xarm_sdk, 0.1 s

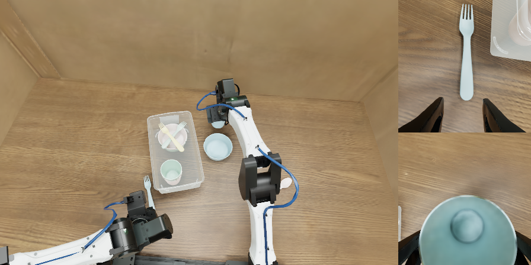R 561 -107 110, 43 11 -90, 25 -97 0, 77. L 158 130 80, 55 7 -83, 33 -93 13, 37. Camera 19 -40 924, 48 1 -88, 7 -100 2
right.set_servo_cartesian([561.1, -106.5, 109.9, 179.9, -26.4, 14.3])
right.set_gripper_position(704)
left.set_servo_cartesian([158.5, 129.5, 80.0, 170.9, -32.3, 24.4])
left.set_gripper_position(337)

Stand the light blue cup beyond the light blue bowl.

right.set_servo_cartesian([561.7, -105.8, 113.9, 180.0, -26.9, 14.4])
right.set_gripper_position(590)
left.set_servo_cartesian([162.0, 131.5, 83.1, 170.2, -33.7, 25.9])
left.set_gripper_position(346)
